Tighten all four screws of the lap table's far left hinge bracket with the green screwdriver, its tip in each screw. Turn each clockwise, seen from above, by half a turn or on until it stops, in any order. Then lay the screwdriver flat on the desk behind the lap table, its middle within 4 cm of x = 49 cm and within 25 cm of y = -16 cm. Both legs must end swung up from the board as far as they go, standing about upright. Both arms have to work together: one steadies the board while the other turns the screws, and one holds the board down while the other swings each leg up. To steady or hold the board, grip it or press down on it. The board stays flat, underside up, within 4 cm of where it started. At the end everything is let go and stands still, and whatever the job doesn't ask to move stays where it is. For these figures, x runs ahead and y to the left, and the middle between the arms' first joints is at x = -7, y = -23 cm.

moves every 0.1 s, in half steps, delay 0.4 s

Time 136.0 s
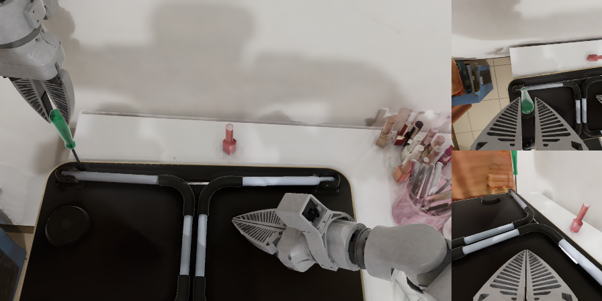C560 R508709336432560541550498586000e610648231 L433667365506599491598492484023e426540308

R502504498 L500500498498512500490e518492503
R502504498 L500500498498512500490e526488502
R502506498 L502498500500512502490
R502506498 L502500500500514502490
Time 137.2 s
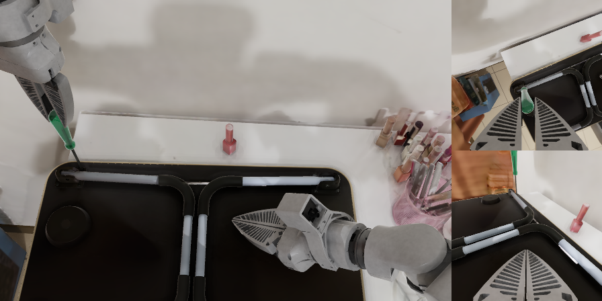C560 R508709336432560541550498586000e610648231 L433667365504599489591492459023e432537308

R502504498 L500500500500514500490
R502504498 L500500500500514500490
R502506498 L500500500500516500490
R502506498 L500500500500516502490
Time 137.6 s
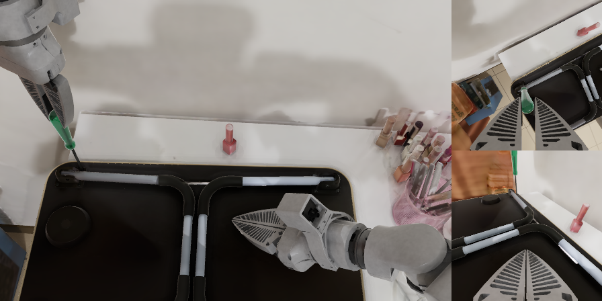C560 R508709336432560541550498586000e610648231 L434667365503599488586492450023e433537308

R502504498 L500500500500518502490
R502504498 L498500500500520500490
R502506498 L498500500500520500490
R502506498 L498500500500520500490
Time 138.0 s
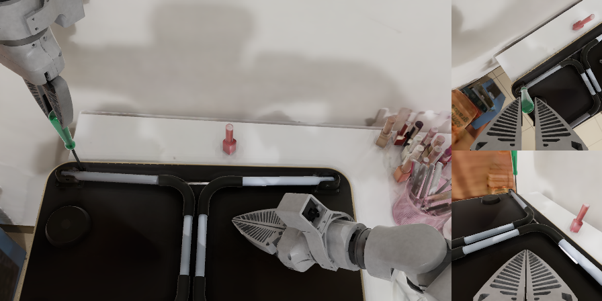C560 R508709336432560541550498586000e610648231 L434667365502599488582492443023e433536307

R502504498 L498500500500520500490
R502504498 L500500500500522500490
R502506498 L500500500500524502490
R502506498 L500500500500526502490e484502497
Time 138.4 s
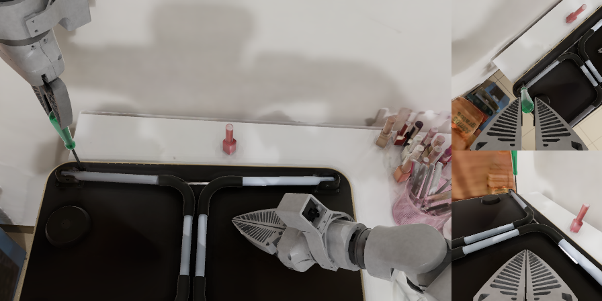C560 R508709336432560541550498586000e610648231 L434667365500599488573492432023e433535307

R502504498 L498500500498526500490e478504495
R502504498 L496502500498526500490
R502506498 L498502500500528500490
R502506498 L500500500500528500490
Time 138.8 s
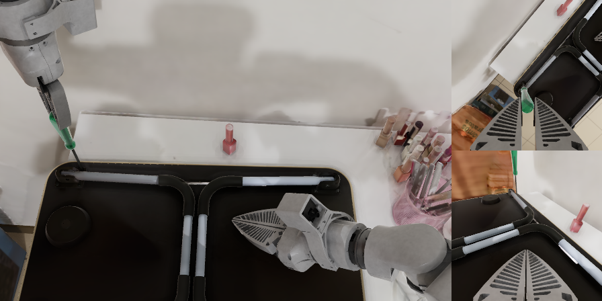C560 R508709336432560541550498586000e610648231 L435667365497599487561492421023e433534306

R502504498 L500500500500528500490
R502504498 L500500500500530500490e482502493
R502506498 L500500500500532500490e478502493
R502506498 L500500500500530498490
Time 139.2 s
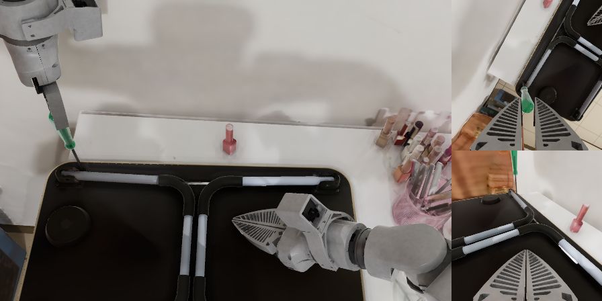C560 R508709336432560541550498586000e610648231 L435667365495599487545491411023e430534305

R502504498 L500500500500530498490
R502504498 L500500500500518500490
R502506498 L502500502500506500490
R502506498
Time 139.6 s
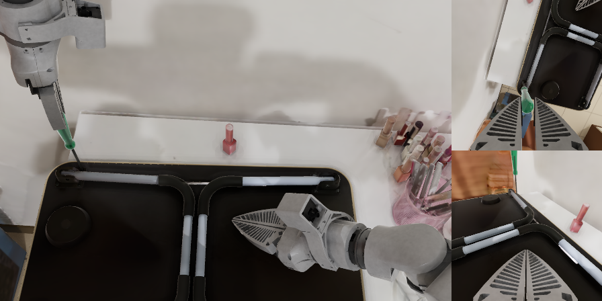C560 R508709336432560541550498586000e610648231 L435667364492599488528491404023e428534304

R502504498
R502504498
R502506498
R502506498
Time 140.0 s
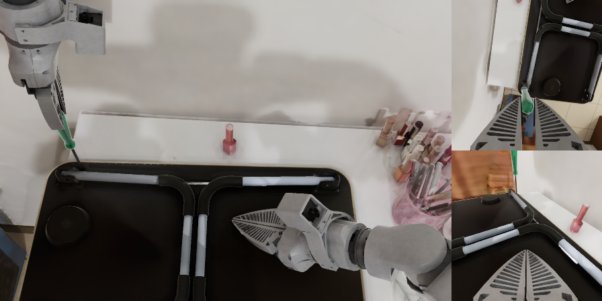C560 R508709336432560541550498586000e610648231 L435667364492599489515490402023e427533303

R502504498
R502504498
R502506498
R502506498
R502504498
R502504498
R502506498 L500500500500514500490
R502506498 L500500500500528500490
R502504498 L500500500500532500490
R502504498 L498500500500532500490
R502506498 L498500500498532500490
R502506498 L498500500498534500490e482506495
R502504498 L498500500500534500490e478506493
R502504498 L500500500500532498490
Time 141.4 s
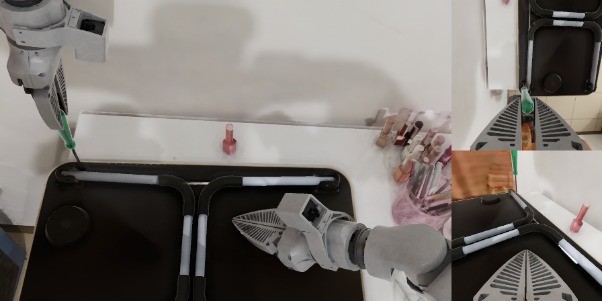C560 R508709336432560541550498586000e610648231 L436667364490599490497490401023e426533302

R502506498 L502500500500532498490
R502506498 L502500500498532500490
R502504498 L502500500498534500490
R502504498 L502500500498534500490
